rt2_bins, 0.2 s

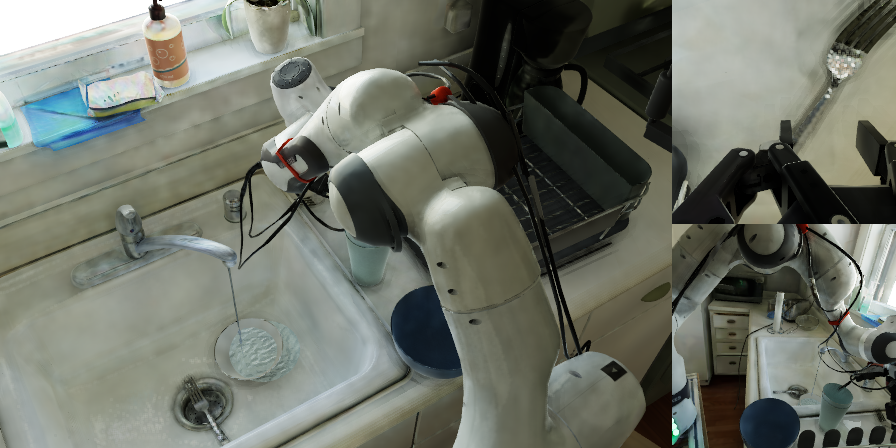R 630 -362 52, 3 -33 -94, 100 9 0, 50. Camera -56 425 1071, 44 -51 -74, -76 -65 0

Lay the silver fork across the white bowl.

0 128 125 118 128 129 126 110
